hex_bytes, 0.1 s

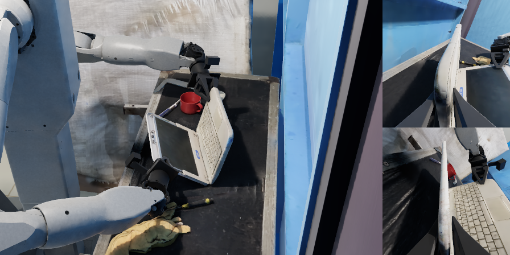R -79 1046 1174, 12 18 98, 58 -81 8, 16. L 66 991 1420, 28 22 -94, -91 -25 -33, 22. Camera 1139, 0 62 79, 100 0 0

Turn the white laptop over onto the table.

80D7FA813800800800FFF8028077FD7FC808807E08
